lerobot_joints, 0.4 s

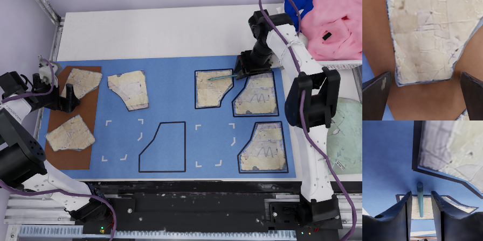R joints 14 146 133 -76 -7 93, 473 -136 17, -3 13 -99, -98 -17 1, 24. L joints 36 108 64 -16 34 44, 379 487 26, 65 -21 -73, -31 -95 0, 88. Camera 4 6 849, 33 7 -94, 3 -100 -7
{"right_j1.pos": 13.7, "right_j2.pos": 146.4, "right_j3.pos": 132.7, "right_j4.pos": -75.9, "right_j5.pos": -7.3, "right_j6.pos": 93.3, "right_grip.pos": 27, "left_j1.pos": 35.5, "left_j2.pos": 107.6, "left_j3.pos": 64.1, "left_j4.pos": -16.1, "left_j5.pos": 34.4, "left_j6.pos": 44.3, "left_grip.pos": 99}

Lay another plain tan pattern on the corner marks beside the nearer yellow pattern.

{"right_j1.pos": 13.7, "right_j2.pos": 146.0, "right_j3.pos": 132.4, "right_j4.pos": -75.7, "right_j5.pos": -7.3, "right_j6.pos": 93.3, "right_grip.pos": 27, "left_j1.pos": 35.5, "left_j2.pos": 108.8, "left_j3.pos": 64.1, "left_j4.pos": -15.4, "left_j5.pos": 34.2, "left_j6.pos": 43.6, "left_grip.pos": 100}
